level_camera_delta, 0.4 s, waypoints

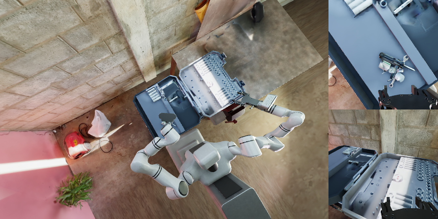R 503 918 204, -66 59 47, 60 2 80, 62. L 26 969 -28, 0 100 0, 100 0 -7, 62. Camera 1086, 0 99 12, 100 0 0

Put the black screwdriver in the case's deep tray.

L523508511501452500451
